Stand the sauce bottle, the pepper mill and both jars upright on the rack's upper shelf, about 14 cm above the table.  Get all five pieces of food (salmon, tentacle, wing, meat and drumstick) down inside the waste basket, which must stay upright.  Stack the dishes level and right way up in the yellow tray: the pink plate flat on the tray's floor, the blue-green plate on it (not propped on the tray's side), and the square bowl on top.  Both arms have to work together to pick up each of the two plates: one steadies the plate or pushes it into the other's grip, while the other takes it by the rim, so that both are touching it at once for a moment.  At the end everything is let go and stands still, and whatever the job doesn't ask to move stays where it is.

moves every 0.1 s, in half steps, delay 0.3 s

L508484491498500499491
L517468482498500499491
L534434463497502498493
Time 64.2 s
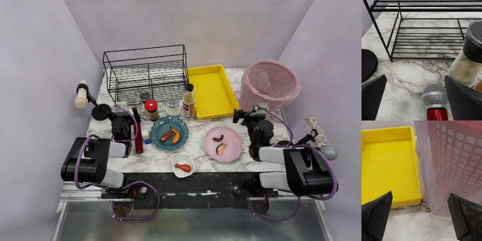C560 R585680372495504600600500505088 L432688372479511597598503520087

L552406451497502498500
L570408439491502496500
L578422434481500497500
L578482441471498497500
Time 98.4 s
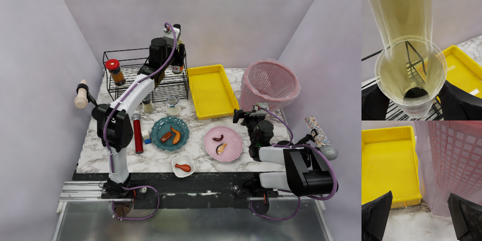C560 R585681372495504600600500505088 L501639424540514590591501459065

L494506506505494496490
L494506506505494496490
L492512504502494497490
L492512504502492497490
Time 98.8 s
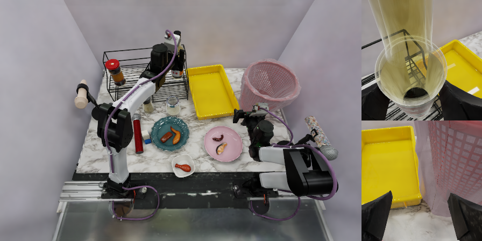C560 R585681372495504600600500505088 L501644424540515590591501459065

L492512504502492497490
L492512504502494497490
L491508506501494498490
L491502506499494497490
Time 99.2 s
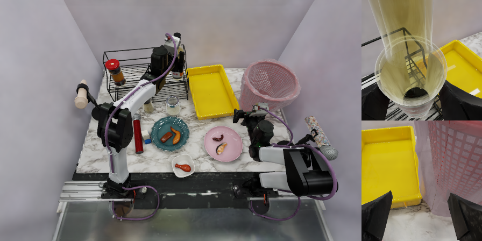C560 R585681372495504600600500505088 L501647424540514590591501459065

L492502504499494497490
L492502504499494497490
L492502504499494497490
L495504504498494499490
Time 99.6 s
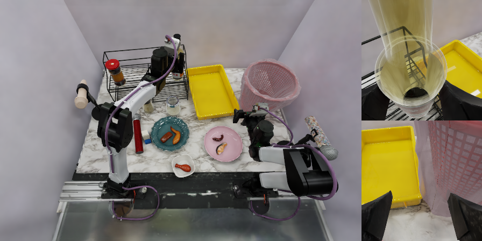C560 R585681372495504600600500505088 L501648424540513591591501459065

L495504504498494499490
L496504502
L496504502
L497504501
L499504502
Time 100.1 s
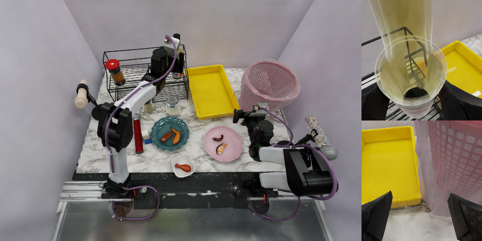C560 R585681372495504600600500505088 L500648424538513591592501461065

L500504500
hold
L503504499
L503504499
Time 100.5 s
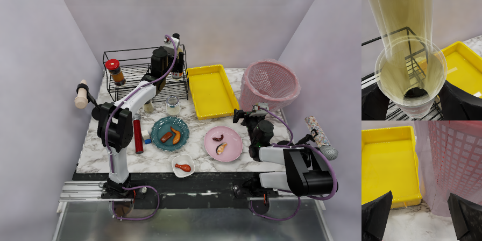C560 R585681372495504600600500505088 L500648424537513592593500462065

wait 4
L500502500500500500520
L500502500500500500520
L500502500500500500519
L499514497493500503500
L498524496489500505500
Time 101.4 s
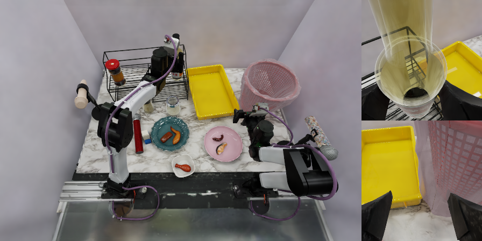C560 R585681372495504600600500505088 L500646425538510592593500462081

L496526495489500505500
L496524495489500505500
L490518479491500503500
L485508461493500503500
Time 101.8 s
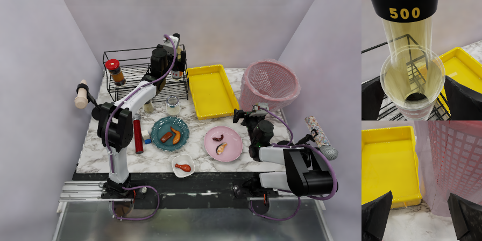C560 R585681372495504600600500505088 L500645425538509592593500462083

L475498437
L466478414
L464454413507500497500
L466460414508500496500
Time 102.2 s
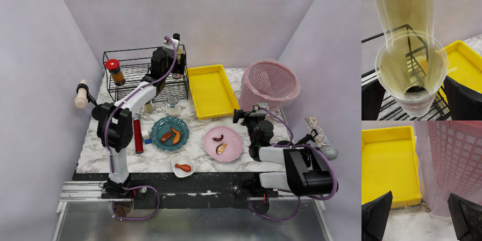C560 R585681372495504600600500505088 L498651422537516591593500462083

L471482418507502497500
L474512420
L481538427500504500500
L489546435500504500500
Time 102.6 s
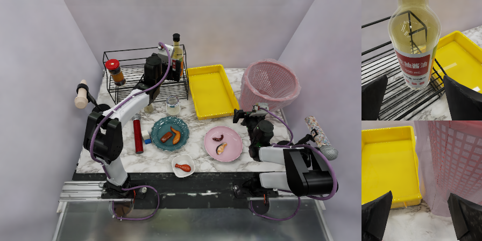C560 R585681372495504600600500505088 L493648408537516591593500462083

L494546438
L498546438504506498500
L499546437506506499500
L500538440507506497500
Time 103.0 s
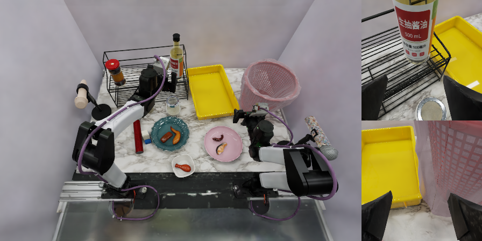C560 R585681372495504600600500505088 L488658398537522590593500462083

L500538440507506497500
L500540440507506497500
L501542441507506497500
L499540444507506497500
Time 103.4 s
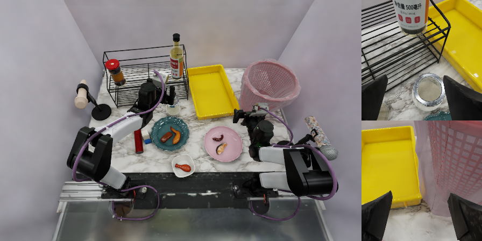C560 R585681372495504600600500505088 L487670388538526589592500461083

L500534450507506497500
L502524458507506497500
L503514466508506496500
L505502474509504497500
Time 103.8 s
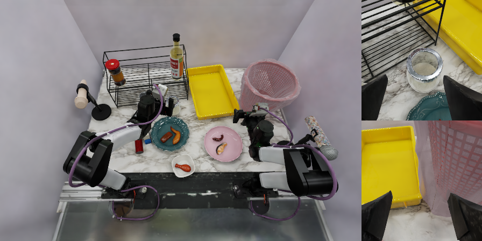C560 R585681372495504600600500505088 L485681379539529587591500459083

L506500477509504497500
L507498478508504496500
L506500480507504497500
L505500482507504497500
